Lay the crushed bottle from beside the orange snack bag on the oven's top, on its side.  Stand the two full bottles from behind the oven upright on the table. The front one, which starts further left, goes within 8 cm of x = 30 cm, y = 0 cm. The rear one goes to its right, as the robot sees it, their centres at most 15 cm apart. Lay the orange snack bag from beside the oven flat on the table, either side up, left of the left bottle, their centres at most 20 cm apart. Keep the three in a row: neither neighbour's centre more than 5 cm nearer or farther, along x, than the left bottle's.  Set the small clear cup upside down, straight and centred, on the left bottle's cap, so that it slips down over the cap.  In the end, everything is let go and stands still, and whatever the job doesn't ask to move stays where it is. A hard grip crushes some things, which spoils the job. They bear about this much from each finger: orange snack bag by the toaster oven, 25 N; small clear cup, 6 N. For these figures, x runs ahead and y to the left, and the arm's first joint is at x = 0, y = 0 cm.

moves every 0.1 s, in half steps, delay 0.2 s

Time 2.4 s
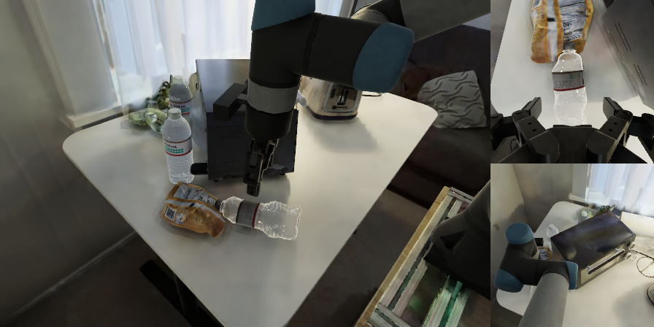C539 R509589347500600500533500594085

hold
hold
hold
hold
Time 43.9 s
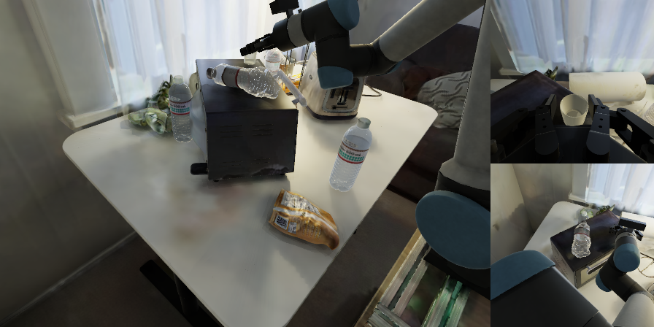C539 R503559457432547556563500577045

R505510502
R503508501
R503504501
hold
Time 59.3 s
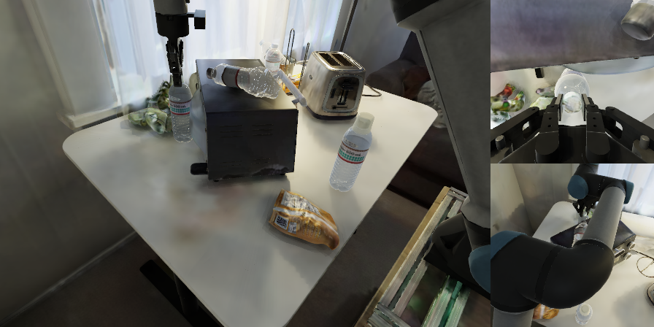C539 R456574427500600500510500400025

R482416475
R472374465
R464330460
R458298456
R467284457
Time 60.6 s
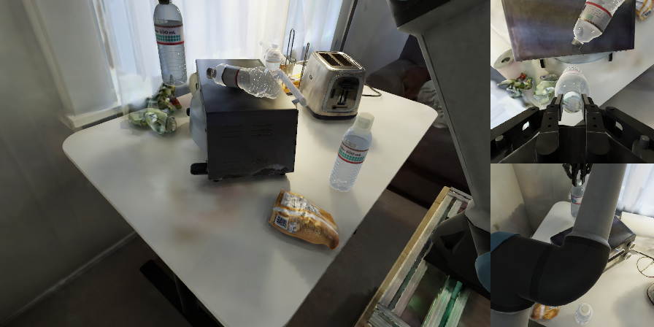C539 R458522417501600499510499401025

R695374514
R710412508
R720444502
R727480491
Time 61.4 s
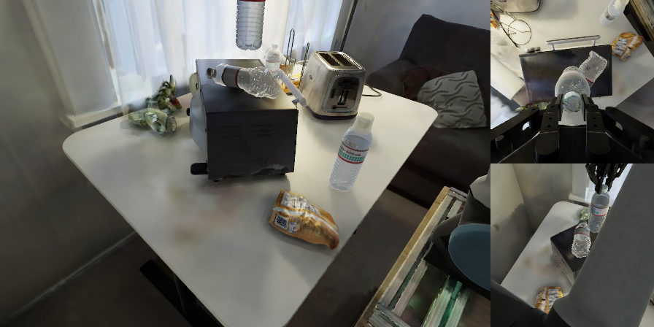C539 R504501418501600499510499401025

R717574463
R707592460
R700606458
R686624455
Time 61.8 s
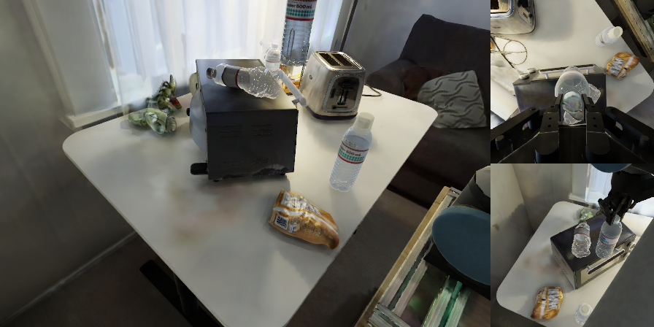C539 R531509415501600499510499401025

R675638455
R664650453
R655660452
R649666454
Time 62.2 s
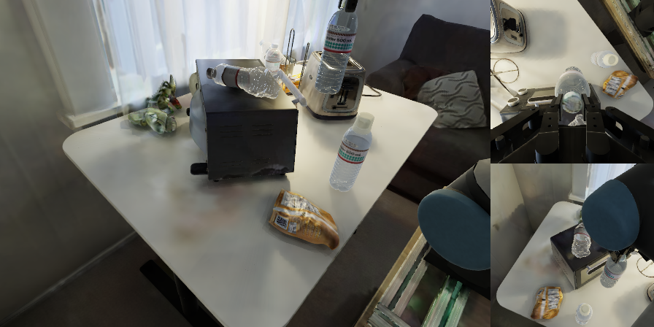C539 R554523409500600499510499401025

R644672456
R633674462
R622678466
R595664474
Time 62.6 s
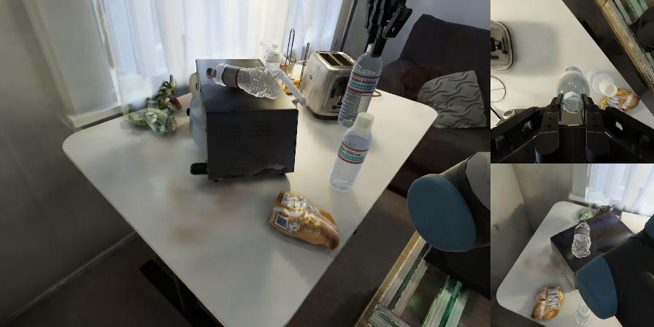C539 R572543404500600499510499401025

R570648481
R545616488
R526590495
R515560499
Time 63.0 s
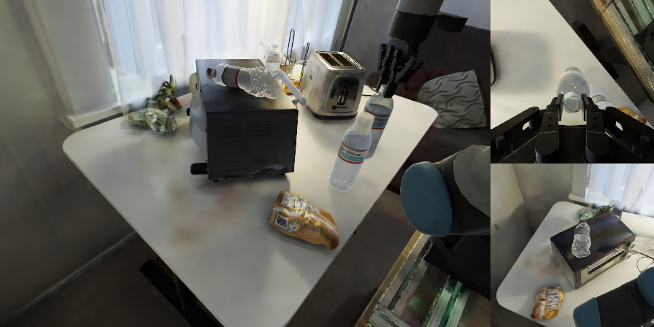C539 R584564400500600499510499401025

R509540501
R505522502
R503512503
R501504504
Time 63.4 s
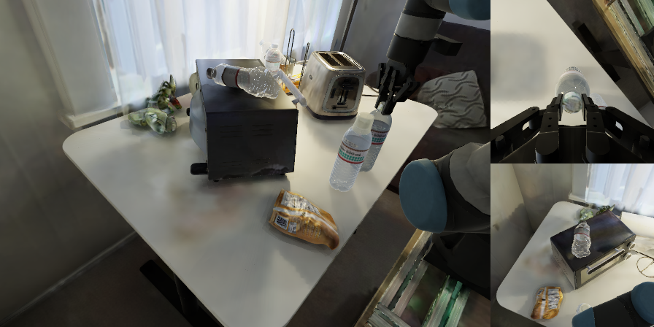C539 R587573399500600499510499401025

hold
hold
hold
R503502501500500500540
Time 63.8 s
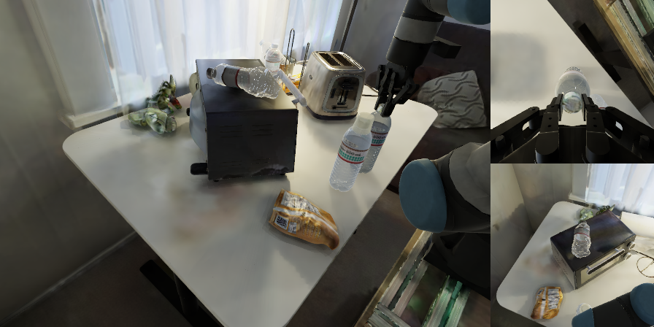C539 R587574400500600500510500401025

R503500501500500500540
R503484501500500500540
R503466501502500499540
R501430502502500499534
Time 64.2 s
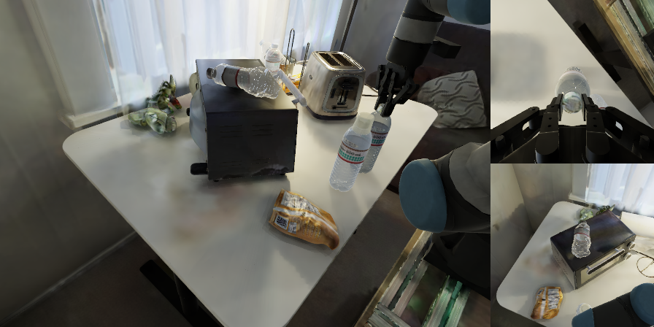C539 R587574400500600499510499401030

R501398504502502499521
R501386504502502499508
R501384504502500499505
R501402502
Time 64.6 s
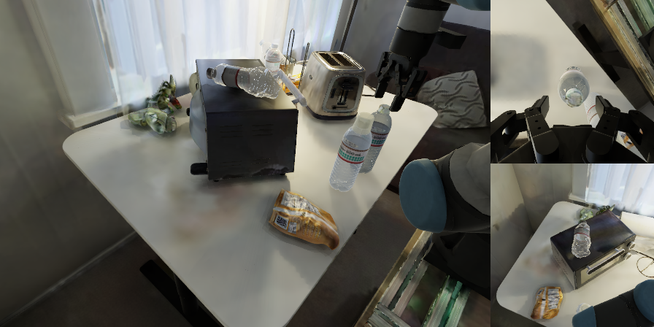C539 R587567400500600499510499401067

R501420502
R500442500
R500458500
R500472500
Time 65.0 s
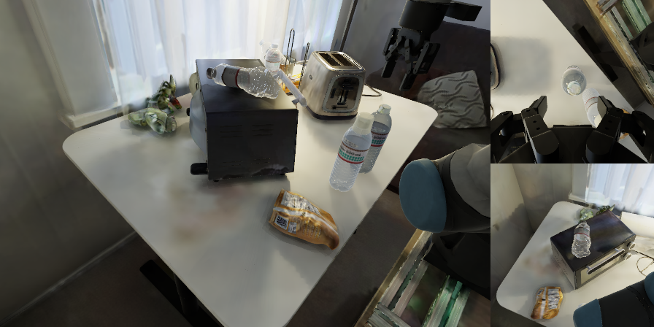C539 R587556400500600499510499400070

R500482500
R501488502
R501492502
R501494502
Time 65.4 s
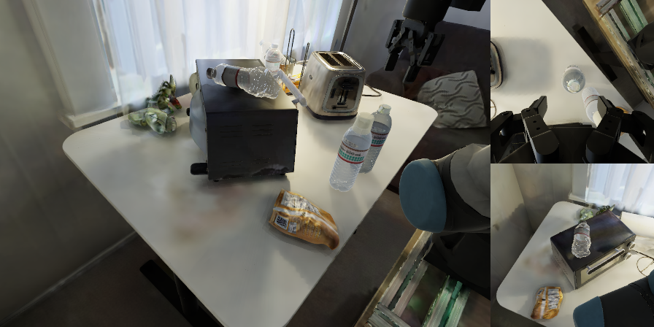C539 R587552400500600499510499401070

R500496500
hold
hold
hold
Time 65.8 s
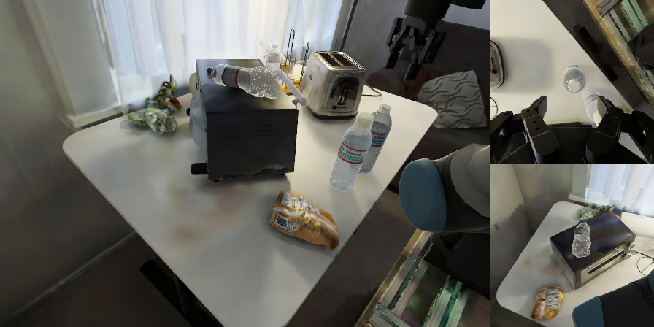C539 R587551400500600500510500401070

hold
hold
hold
hold
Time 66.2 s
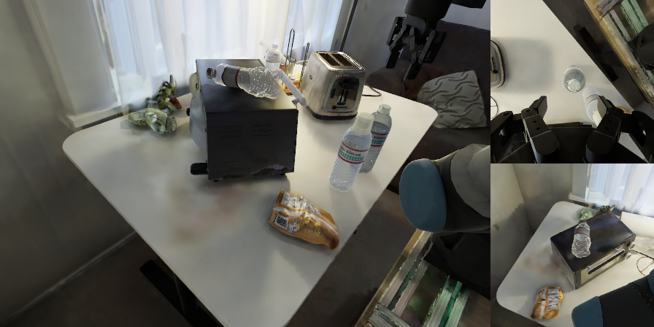C539 R587551400500600500510500401070

hold
hold
hold
hold
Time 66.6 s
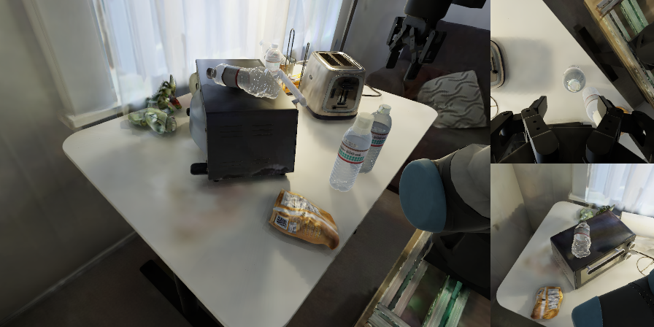C539 R587551400500600500510500401070

hold
hold
hold
hold
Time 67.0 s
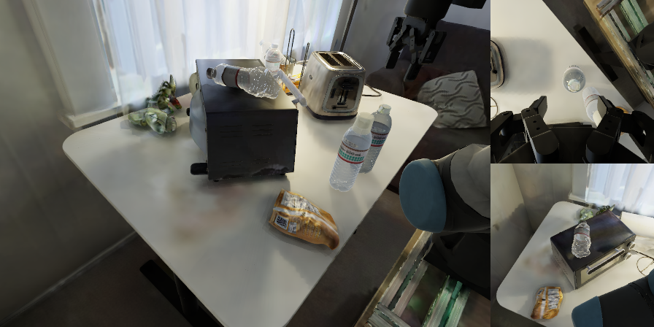C539 R587551400500600500510500401070

done
